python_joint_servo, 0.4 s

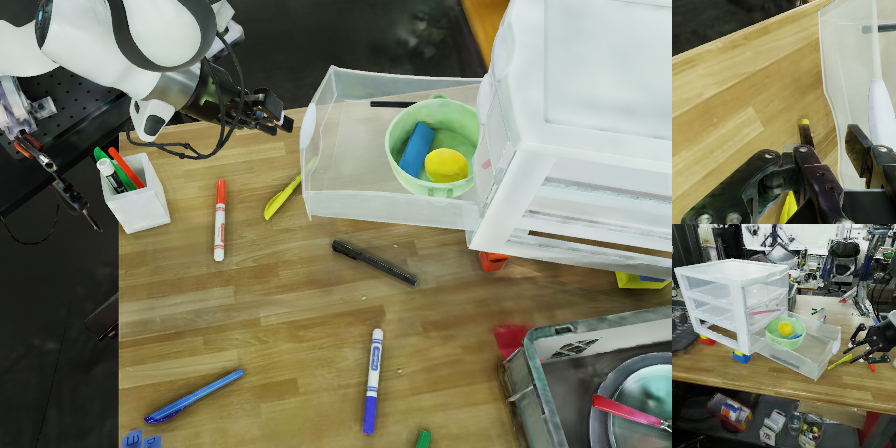R joints -11 15 22 -149 120 152 -48, 433 152 87, 39 58 -72, 74 27 62, 26. Camera 860 -186 777, -32 35 -88, 73 68 1
arm.servo_j([-0.199, 0.260, 0.381, -2.601, 2.100, 2.650, -0.837])
arm.gripper.move(0.026)

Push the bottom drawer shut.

arm.servo_j([-0.189, 0.297, 0.397, -2.540, 2.092, 2.686, -0.812])
arm.gripper.move(0.025)
